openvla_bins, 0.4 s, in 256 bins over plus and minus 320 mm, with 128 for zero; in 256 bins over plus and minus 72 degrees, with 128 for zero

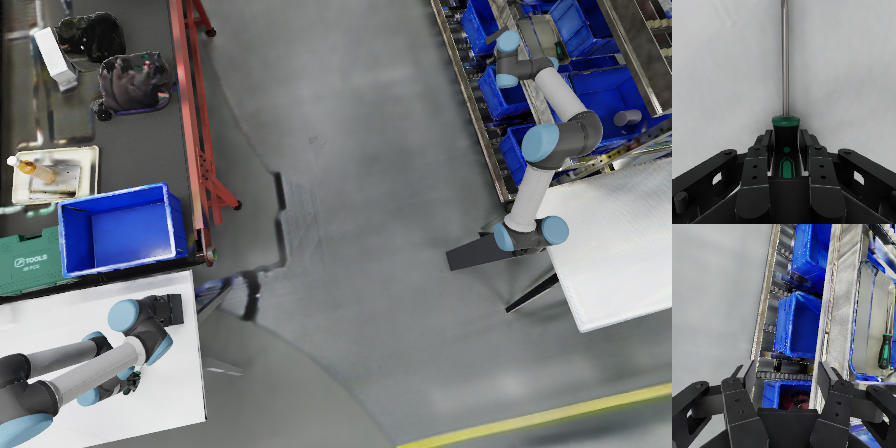R 740 -751 1513, 34 -24 91, 81 -41 -41, 56. L -909 690 1510, 0 21 98, 88 45 -10, 25. Camera 1650, 0 -21 -98

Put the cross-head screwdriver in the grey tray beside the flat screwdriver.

128 128 128 128 128 128 168 128 127 124 128 128 128 0
